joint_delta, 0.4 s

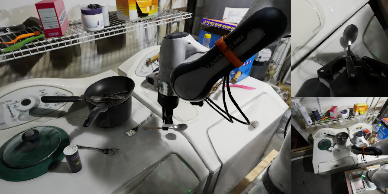R joints 20 -15 1 -156 0 143 -30, 368 140 63, 1 -1 -100, -79 61 -1, 6. Camera -2 523 564, 65 -50 -57, -60 -80 2

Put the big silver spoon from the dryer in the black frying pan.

R496438472652491284424494
